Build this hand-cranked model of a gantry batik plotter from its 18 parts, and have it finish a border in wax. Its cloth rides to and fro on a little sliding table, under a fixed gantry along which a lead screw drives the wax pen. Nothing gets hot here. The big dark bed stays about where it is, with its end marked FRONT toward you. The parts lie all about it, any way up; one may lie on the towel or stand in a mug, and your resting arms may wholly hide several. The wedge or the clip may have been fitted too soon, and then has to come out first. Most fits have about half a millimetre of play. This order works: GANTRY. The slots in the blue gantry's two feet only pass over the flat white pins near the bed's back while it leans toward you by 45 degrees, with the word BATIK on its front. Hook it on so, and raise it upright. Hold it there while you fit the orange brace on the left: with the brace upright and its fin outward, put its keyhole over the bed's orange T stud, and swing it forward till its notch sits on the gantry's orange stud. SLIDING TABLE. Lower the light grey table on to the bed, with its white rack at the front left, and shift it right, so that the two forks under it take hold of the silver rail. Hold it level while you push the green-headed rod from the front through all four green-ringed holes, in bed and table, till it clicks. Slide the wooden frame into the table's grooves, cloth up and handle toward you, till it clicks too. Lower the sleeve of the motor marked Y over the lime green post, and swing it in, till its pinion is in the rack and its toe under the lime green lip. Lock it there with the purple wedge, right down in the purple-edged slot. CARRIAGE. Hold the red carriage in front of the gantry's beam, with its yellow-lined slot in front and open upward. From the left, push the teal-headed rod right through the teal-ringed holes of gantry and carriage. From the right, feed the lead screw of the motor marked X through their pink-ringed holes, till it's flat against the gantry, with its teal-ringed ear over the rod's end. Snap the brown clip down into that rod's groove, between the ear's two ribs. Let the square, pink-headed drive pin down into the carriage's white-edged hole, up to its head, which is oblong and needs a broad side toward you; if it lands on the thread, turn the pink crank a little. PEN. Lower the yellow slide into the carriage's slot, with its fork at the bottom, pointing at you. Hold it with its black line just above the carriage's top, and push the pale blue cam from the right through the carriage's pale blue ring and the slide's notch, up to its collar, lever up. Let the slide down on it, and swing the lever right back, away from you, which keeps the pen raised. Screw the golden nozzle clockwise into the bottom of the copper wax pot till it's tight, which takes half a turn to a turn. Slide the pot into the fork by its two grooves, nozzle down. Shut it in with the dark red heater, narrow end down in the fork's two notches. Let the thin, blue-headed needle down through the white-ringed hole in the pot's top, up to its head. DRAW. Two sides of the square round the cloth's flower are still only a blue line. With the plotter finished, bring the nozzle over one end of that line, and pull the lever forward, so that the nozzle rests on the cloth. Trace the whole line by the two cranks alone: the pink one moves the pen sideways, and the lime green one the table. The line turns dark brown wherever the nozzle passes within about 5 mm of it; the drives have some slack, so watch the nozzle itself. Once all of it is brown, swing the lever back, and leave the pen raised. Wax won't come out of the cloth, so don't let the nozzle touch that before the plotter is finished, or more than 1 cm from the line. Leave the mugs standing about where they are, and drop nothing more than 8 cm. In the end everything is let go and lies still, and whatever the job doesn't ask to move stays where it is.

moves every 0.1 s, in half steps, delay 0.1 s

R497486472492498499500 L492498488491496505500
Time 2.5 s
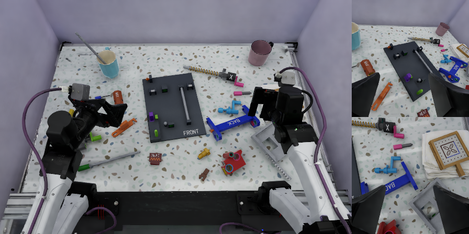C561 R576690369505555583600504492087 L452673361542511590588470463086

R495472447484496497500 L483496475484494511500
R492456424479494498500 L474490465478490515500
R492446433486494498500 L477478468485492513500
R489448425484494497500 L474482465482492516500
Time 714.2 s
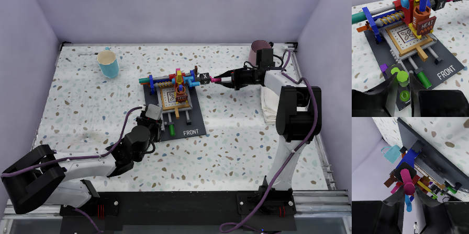C561 R540710409426555538512567427017 L485708364533525591594501466018

R508520492
R505522493494502498490
R504522495494502498490
R503520497494502498490
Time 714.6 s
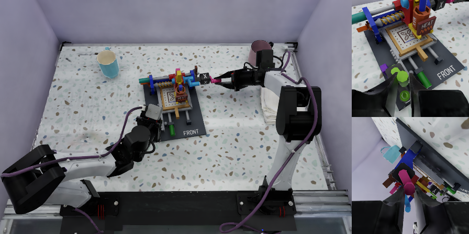C561 R540711409426555538512567427017 L485708364533525591594501466018

R503520497494502498490
R503520497494502498490
R503520497494502498490
R503520497494502498490
R503518497494502498490
R503518497494502498490
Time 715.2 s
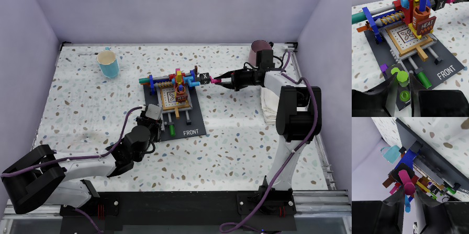C561 R540711409426556537513566426017 L485708364533525591594501466018

R503516497
R503510499
hold
R502494501
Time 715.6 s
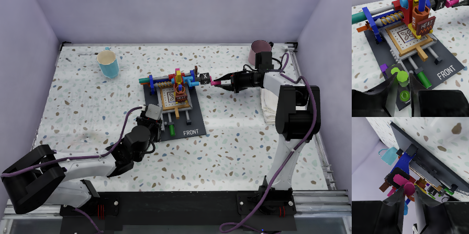C561 R541714408426557536513565425017 L485708364533525591594501466018

R502494501
R502494501
R502494501
R502494501
R502494501
R502494501
R502494501
R502492501
R504502502
R507510503504502500490
R507518503
R507528503
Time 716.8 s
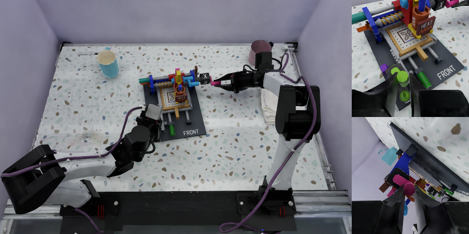C561 R541715408427557537512565425017 L485708364533525591594501466018

R503520514
R499516523504500500490
R498518530
R495522537
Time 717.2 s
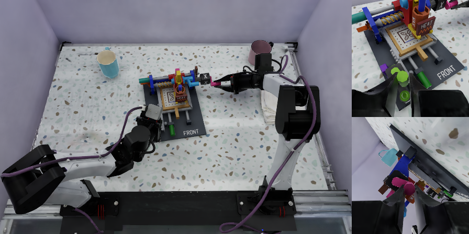C561 R541716409427557537512565425017 L485708364533525591594501466018

R495518537500500500490
R495514537500500500490
R494504539
R494498539
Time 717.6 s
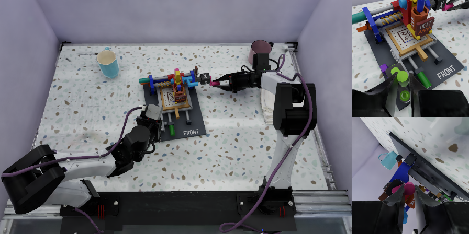C561 R540719412427558536513564424017 L485708364533525591594501466018

R493492541
R493484541
R493478541
R493472541
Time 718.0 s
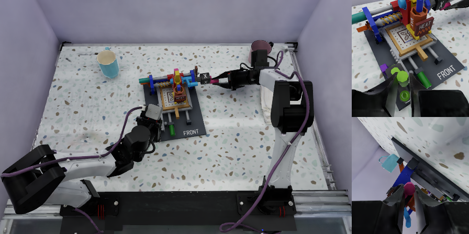C561 R540719416428560536513562423017 L485708364533525591594501466018

R493466541505498504490
R491460540507498505490
R493456536508498506490
R494452530508498506490
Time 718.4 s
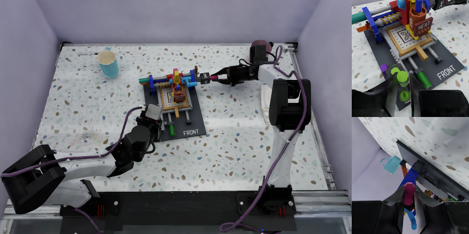C561 R539717419429561536514561422017 L485708364533525591594501466018

R495448526508498506490
R495444522508496506490
R495438517508496506490
R496432514510496507490
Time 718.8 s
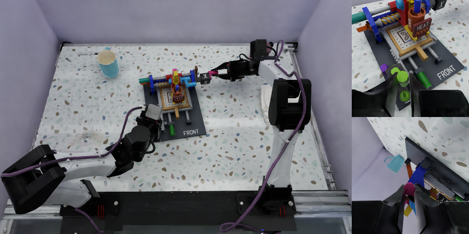C561 R539713421429561536513562422017 L485708364533525591594501466018

R502430512513496506490
R504426511517496507490
R508434501515496506490
R511440490515496506490
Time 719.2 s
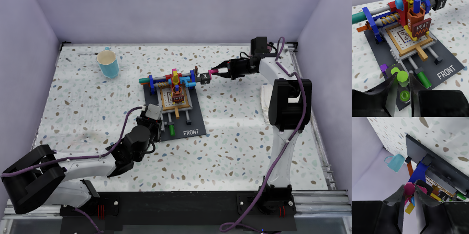C561 R539711421429561535513560421017 L485708364533525591594501466018

R507432483517494507490
R507430479518494508490
R508438477518494508490
R508446477518494508490
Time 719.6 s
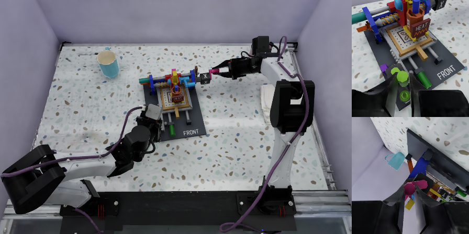C561 R539708418429561536513561422017 L485708364533525591594501466018

R508454477518494508490
R508460477518494508490
R508466477518494510490
R508472477516492509490
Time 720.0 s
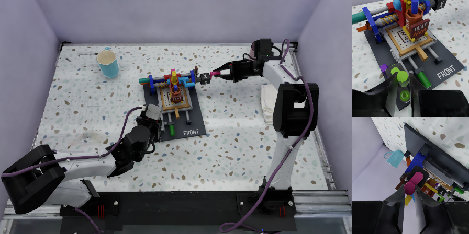C561 R540707414429560537513563423017 L485708364533525591594501466018

R507476479516492509490
R507480479514492508490
R508486477514492508490
R507490479514492508490
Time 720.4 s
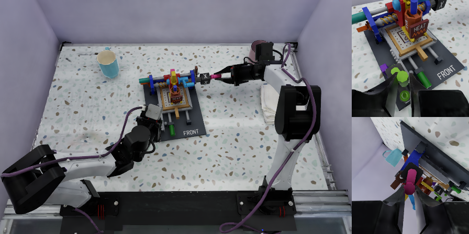C561 R541708411429560537513563424017 L485708364533525591594501466018

R507496483514492508490
R506498485512494507490
R504500491510494507490
R502498494510494507490
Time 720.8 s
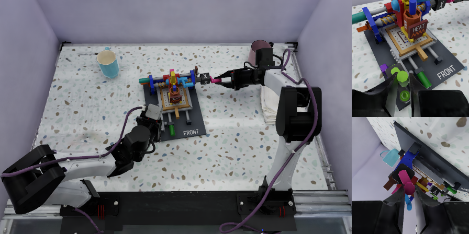C561 R541711409429559538513563424017 L485708364533525591594501466018

R501496498508494508490
R499500497506494507490
R498504499504492506490
R498508499503492508490
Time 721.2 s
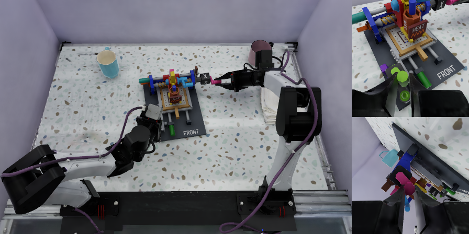C561 R541712408429559538513564424017 L485708364533525591594501466018

R496508498502494505490
R496510500502494505490
R496510500502494505490
R498510499502494505490
R500510500502496505490
R500510500502496505490
R498508499502494505490
R496506498502494505490
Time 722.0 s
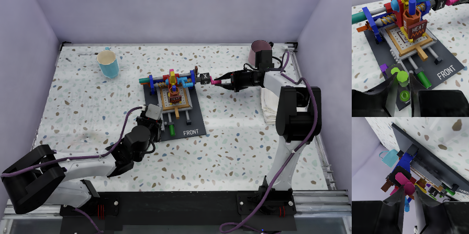C561 R541713408429559537513564424017 L485708364533525591594501466018

R496502498502496505490
R496494498
R496490498
R496490498
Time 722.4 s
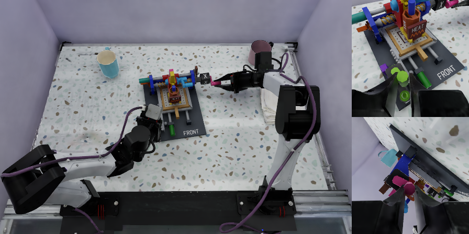C561 R541714409427558537513564424017 L485708364533525591594501466018

R496492498
R496492498
R498492499
R498492499
R504500502504500502490
R507508503
R507518503
R506526502
R501524513
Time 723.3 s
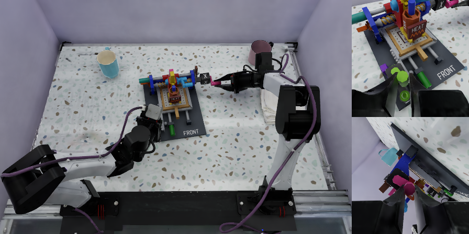C561 R541714409426556538513566426017 L485708364533525591594501466018

R496522524503502499490
R494524528500502496490
R497522531495504496490
R498516534493504495490
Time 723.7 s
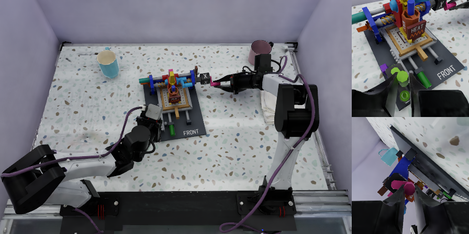C561 R540718411425555537512566426017 L485708364533525591594501466018

R497512536493504495490
R497504538496504494490
R497498538496506494490
R496490540498506495490
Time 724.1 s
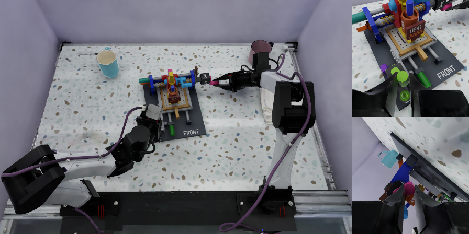C561 R540719414425556535513565425017 L485708364533525591594501466018

R496484540498506495490
R495478541501506494490
R495474541501506494490
R496468540502506494490
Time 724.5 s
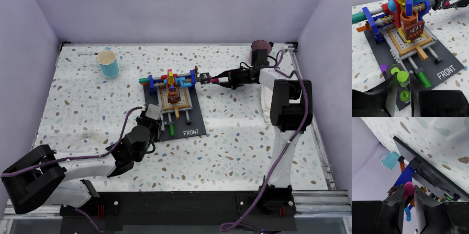C561 R539719417425557534513564424017 L485708364533525591594501466018

R496462540502506496490
R496458535502506496490
R496454533502506496490
R496450529502506496490
